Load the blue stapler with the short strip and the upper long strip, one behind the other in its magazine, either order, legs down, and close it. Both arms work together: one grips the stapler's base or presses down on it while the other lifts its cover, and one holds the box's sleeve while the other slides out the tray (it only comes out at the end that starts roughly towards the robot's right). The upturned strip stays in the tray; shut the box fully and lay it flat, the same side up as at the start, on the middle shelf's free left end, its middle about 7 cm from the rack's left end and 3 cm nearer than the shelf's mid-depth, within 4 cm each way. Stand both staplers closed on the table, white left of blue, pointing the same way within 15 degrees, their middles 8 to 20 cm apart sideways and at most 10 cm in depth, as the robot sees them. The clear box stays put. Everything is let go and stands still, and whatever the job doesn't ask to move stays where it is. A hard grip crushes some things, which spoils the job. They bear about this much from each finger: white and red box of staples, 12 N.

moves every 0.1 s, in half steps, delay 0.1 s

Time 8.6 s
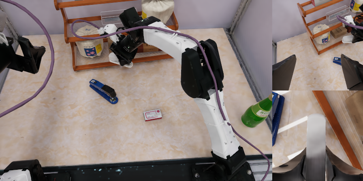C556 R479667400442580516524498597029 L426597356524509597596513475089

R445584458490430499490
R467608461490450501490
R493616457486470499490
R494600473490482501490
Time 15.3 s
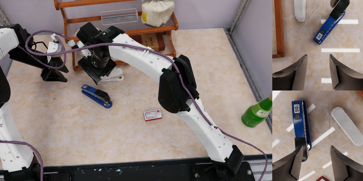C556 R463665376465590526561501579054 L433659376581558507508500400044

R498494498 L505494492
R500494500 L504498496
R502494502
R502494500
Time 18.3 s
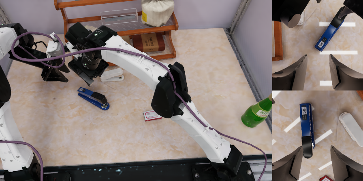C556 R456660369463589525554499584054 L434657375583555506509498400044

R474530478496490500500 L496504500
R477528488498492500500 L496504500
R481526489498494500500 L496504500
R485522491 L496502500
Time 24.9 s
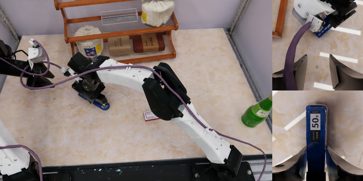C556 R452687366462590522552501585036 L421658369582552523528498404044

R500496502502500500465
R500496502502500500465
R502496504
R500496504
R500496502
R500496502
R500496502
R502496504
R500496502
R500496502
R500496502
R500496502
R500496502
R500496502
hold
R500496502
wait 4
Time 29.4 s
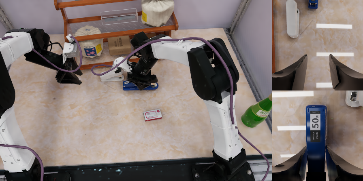C556 R501683381458591499496499600036 L447659373583555504509494401044

R483526483491494507490 L507492521510502505500
R485526481490494505490 L507492519510502505500
R485522481490494505490 L505494516508502505500
R485520483490494505490 L503496510506502502500
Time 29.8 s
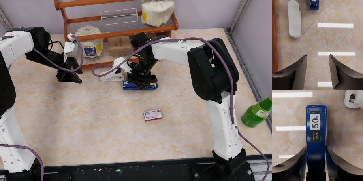C556 R501683381457590500495498600036 L447659375583556505508497400044

R485520483490494505490 L500498506
R487520483490496505490
R489520487492496503490
R493520489494498502490
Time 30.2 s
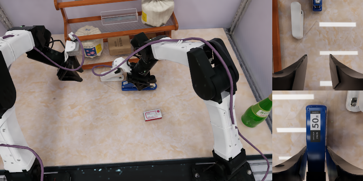C556 R500684380455589497494500600036 L447658376582557506508498400044

R496516494
R498506496
hold
hold
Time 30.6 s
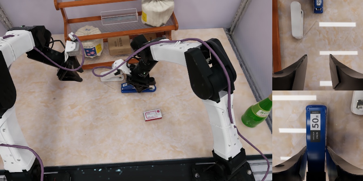C556 R499686379454589495493502600036 L447658376582557506508498400044

hold
hold
hold
hold
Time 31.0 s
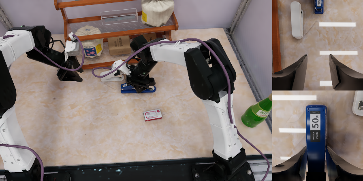C556 R499686379455589495493502600036 L447658376582557506508498400044

hold
R502498502500500498517 L500500500500500500514
R502496502500500498517 L500500500500500500514
R502496502500500498517 L500500500500500500511
hold
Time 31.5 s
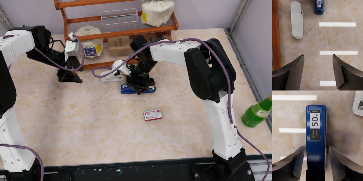C556 R499686379455589495493502600051 L447658376582557506508498400057

hold
hold
hold
R508492505502500506500 L518500501500500498500
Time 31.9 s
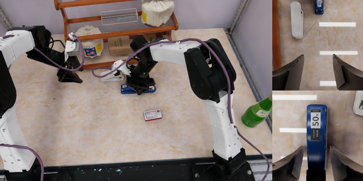C556 R499686378455589494493503600052 L447658376582557506508498400057

R514488507501502512500 L536502503500500496500
R531478508500502530500 L584504506501500490500
R548470508499502546500 L628508507499500484500
R554468508498502560500 L666508508498498478500
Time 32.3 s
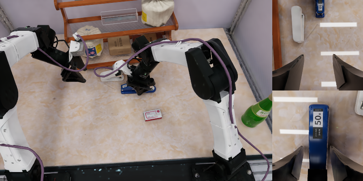C556 R502686377449586492493505600052 L456661376583556504506498400057

R541468515501502572500 L683496518502496472500
R517476509502498578500 L688484528506492468500
R506484502502494580500 L688480534506490466500
R496486500503494572500 L670484535504490470500
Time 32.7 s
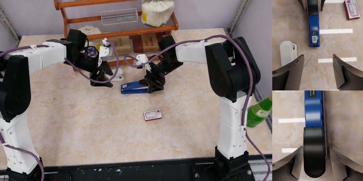C556 R511684379425566493497506600052 L484663376587549502504497400057

R496484502505494567500 L654496533502490476500
R492492501504494552500 L620508531499490484500
R494504498503494540500 L598504533503488488500
R494510494500496528500 L573500537509488491500
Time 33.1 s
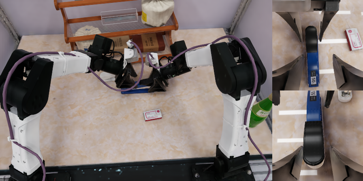C556 R510681381411546495495501600052 L504668376591542500503493400057

R499518488497498518500 L555504536511490493500
R503520486493498512500 L542512531511492493500
R505518486493500508500 L534522527508492495500
R507520486492500505500 L526518522508492495500
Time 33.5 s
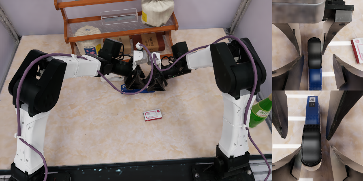C556 R509681381409541494493499600052 L510673379591541502505494400057

R507520486492500505500 L525510520508494495500
R505520486490500503500 L519496517508496495500
R505516488492500503500 L515490515508496495500
R504506494 L511486515508496495500
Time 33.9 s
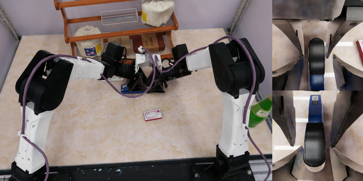C556 R510684380408539493493502600052 L512676379591541503506494400057

L511482515508496495500
L511484513506496496500
L511486511506496496500
L509486511506496496500
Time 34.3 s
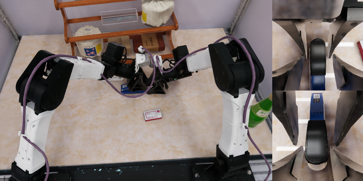C556 R510684379408538492493503600052 L512676380591540505507496400057

L507488509504498496500
L504492504
L500496502
hold
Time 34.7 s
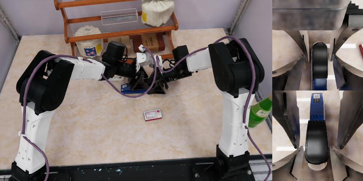C556 R510684379408538492493503600052 L514674381592539506508497400057

hold
hold
R500498502500500498460 L498500500500500500494
R500498502502500498460 L498500500500500500494
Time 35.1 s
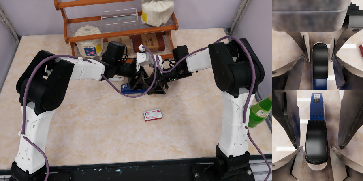C556 R510684379408538492493503600042 L514674381592539506508498400057

R500498502502500498460 L498500500500500500488
R500500502500500498467 L500500500500500500488
R500498502500502498467 L498500500500500500488
R502498502500502498467 L498500500500500500488
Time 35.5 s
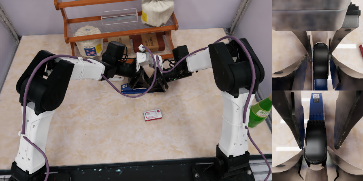C556 R510684379408538492493503600034 L514674381592539506508498400041

L498500500500500500488
L500500500500500500488
L498498504502498502488
L497498508504498502488
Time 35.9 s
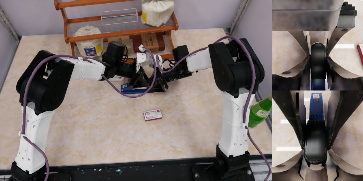C556 R510684379408538492493503600034 L514674380592538504506496400028

L497498508504496502488
L497498508504498502494
L498498506504498500494
L496490504504498500494
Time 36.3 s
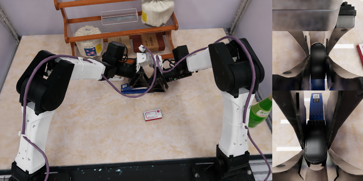C556 R510684379408538492493503600034 L514674380592538504506496400028

L494480502504498500504
L480452499
L468424498
L444398494
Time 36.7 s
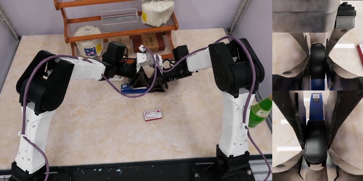C556 R510684379408538493494504600034 L513673380592540505507497400028

L422384492
L400390491
L389406488
L381432485
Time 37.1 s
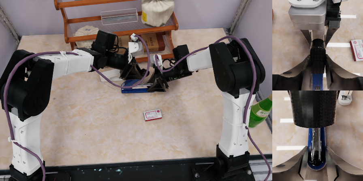C556 R511683380408540494495503600034 L502658380591540507509497400028

R496502496 L375450483
R496502496 L371476480
R498502494 L369494478
R498502496 L373518479
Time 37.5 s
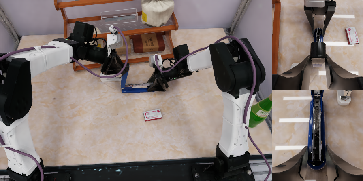C556 R510683380408540494495502600034 L484653380592539507510497401028

R498502494 L377536477
R498502494 L389558476500506498500
R500502494 L402574475500506498500
R500504494 L422594476500508494500
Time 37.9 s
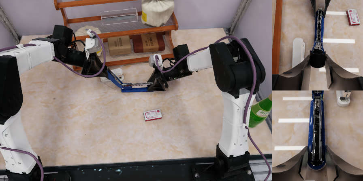C556 R510683381408539494494500600033 L467658379591541508510498401028

R500504494 L433610479498506494500
R500502496 L453614481499506492500
R500502496 L471614482498506494500
R500502496 L487588485499504492500
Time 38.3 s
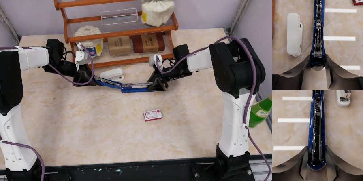C556 R510683381408539494494500600033 L458674378591541507509498400028

R498502496 L499566486499504492500
R498502496 L503540488499502492500
L505526488497502492500
L505518486497502492500
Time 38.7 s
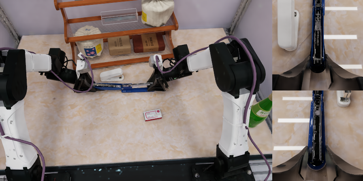C556 R510683380408539494494500600033 L457681377591542507508499400027

L505516486495502492500
L505514486495502492500
L505514486495502492500
L505514486495502492500
L505514486495502492500
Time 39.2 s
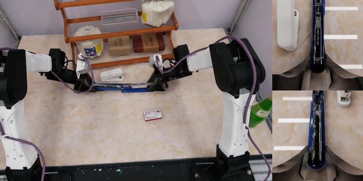C556 R510683380408539494494500600033 L457682377591542507508499400027

L505512486495502492500
L505506486495502492500
L503500486494500494500
L503496488494500496500
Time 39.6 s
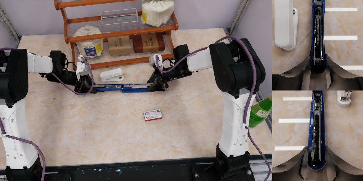C556 R510683380408539494494501600033 L457684377591540507507500400027

L503496490
L503494492
L502492494
L502494494
L502494494
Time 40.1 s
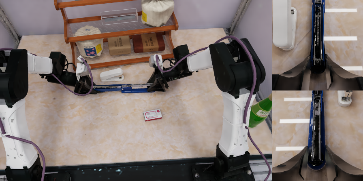C556 R510683380408539494494503600033 L457684377592539507507499400027

L502494496
L502494496
L502494496
L502494498
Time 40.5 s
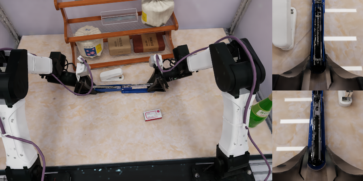C556 R510683380408538493494503600033 L457684376592539506507499400027

L502494498
L502494498
L502494498
L502494498
L502494498
L502494498
R502502502502498500522 L502494498500500498518
R502502502502498500522 L502494498500500498518
R500502502502500500522 L500496500500500500515
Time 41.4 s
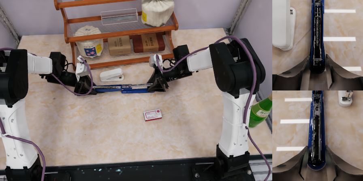C556 R510684379408539493494504600051 L458683375593537505507496400044

R500496506 L497500508
R499490508506500500500 L495502512508500505500
R499490508506500500500 L495502512508500505500
R499492508 L495502512508500505500
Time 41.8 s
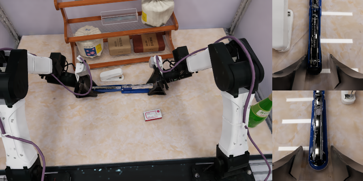C556 R510685379408538492494505600054 L458683375593537505507495400045

R501472508 L493484512508500505500
R503454508 L489466511508500505500
R510418501506500498500 L477424508506500504500
R516380497506498496500 L465388507504500504500
R525382464511494489500 L451380506
R531402430512490479500 L442392498
